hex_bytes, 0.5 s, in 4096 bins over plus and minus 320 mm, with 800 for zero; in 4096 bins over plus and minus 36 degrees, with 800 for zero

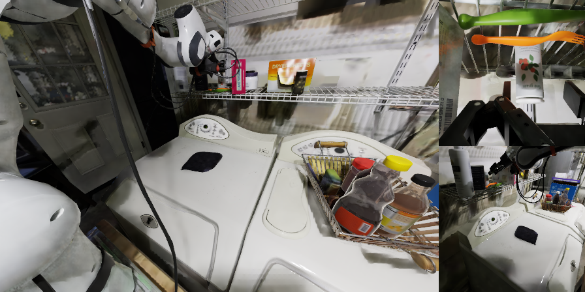R -17 53 874, 28 63 73, -94 0 35, 62. Camera 441, -3 51 86, 100 6 0

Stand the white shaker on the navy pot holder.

7B07FF8F57E67FE7EF4AC
